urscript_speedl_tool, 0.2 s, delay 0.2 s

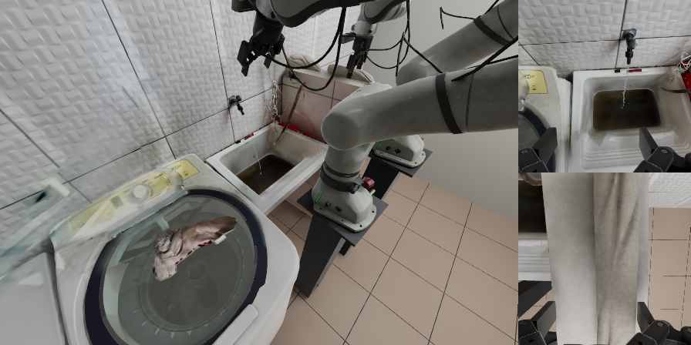R 455 365 1035, 0 100 0, 70 0 71, 88. L -20 211 684, -30 88 38, 76 -2 64, 88. Camera 700, -3 70 71, 100 4 0

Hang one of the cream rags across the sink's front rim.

speedl(in_tool([0.001, 0.001, 0.009, 0.00, 0.00, 0.00]), a=5) # right
rq_move(0) # right
speedl(in_tool([0.000, 0.000, 0.000, 0.00, 0.00, 0.00]), a=5) # left
rq_move(0) # left
